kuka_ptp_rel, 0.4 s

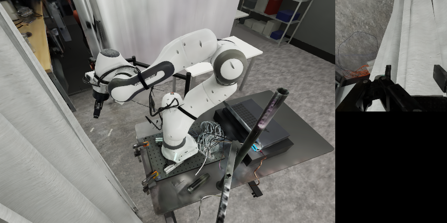R joints -14 -49 -18 -165 -8 141 -12, 349 -175 330, 41 -7 -91, 20 98 2, 64. Camera 184 469 957, -21 -64 -74, -95 31 0

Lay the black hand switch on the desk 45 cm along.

PTP_REL {A1 -0.26, A2 -1.71, A3 1.53, A4 -1.12, A5 0.00, A6 -1.23, A7 2.10}
GRIP(63.1)
